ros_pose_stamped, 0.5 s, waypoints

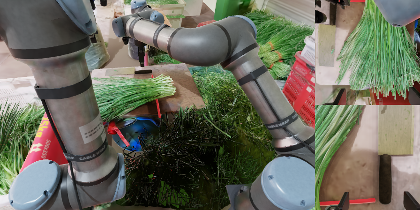R 750 95 91, 0 -1 -100, 100 3 0, 79. L 590 279 308, 1 -8 -100, -99 -15 0, 88. Camera -188 23 658, 72 -1 -69, -1 -100 0
right_pose: {position: {x: 0.7504, y: 0.0946, z: 0.0911}, orientation: {x: 0.695, y: 0.719, z: -0.004, w: 0.000}}
right_gripper: {position: 0.0786}
left_pose: {position: {x: 0.5900, y: 0.2787, z: 0.3077}, orientation: {x: 0.756, y: -0.653, z: 0.030, w: 0.026}}
left_gripper: {position: 0.0876}

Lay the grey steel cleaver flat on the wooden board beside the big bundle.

right_pose: {position: {x: 0.7344, y: 0.0719, z: 0.1193}, orientation: {x: 0.696, y: 0.719, z: -0.002, w: 0.001}}
right_gripper: {position: 0.0874}
left_pose: {position: {x: 0.5900, y: 0.2786, z: 0.3076}, orientation: {x: 0.756, y: -0.653, z: 0.030, w: 0.026}}
left_gripper: {position: 0.0874}
